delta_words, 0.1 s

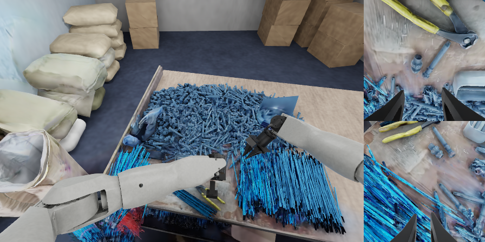R 303 746 441, -55 79 -28, -46 -1 89, 15. L 133 766 359, 8 96 28, -99 4 14, 42. Base. Camera 873, 0 75 66, 100 0 0

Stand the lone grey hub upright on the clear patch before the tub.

R left 1 tipaway 0 open 1 L right 11 down 13 tipaway 2 cw 4 close 1 B500500500
